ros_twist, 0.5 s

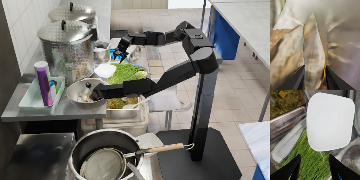R 471 -366 115, 40 0 -92, 80 -49 35, 49. L 635 -2 26, 16 -53 -83, -72 -64 27, 34. Camera 553 1565 1164, -9 -82 -56, -99 11 0

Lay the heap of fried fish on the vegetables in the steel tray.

right_twist: {linear: {x: 0.000, y: 0.000, z: 0.000}, angular: {x: 0.00, y: 0.00, z: 0.00}}
right_gripper: {position: 0.049}
left_twist: {linear: {x: 0.000, y: -0.001, z: -0.002}, angular: {x: -0.01, y: 0.03, z: 0.01}}
left_gripper: {position: 0.031}
